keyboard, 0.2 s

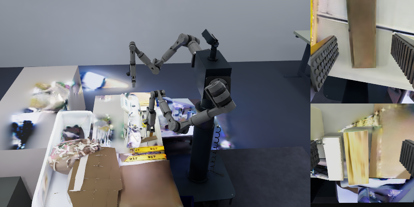R -181 1152 1963, -2 100 1, -13 -1 99, 81. L -41 1301 1528, -7 100 -3, -33 0 95, 57. Camera 1365, 0 56 83, 100 0 0

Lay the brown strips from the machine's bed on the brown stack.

L> f24 s1 q1 z2
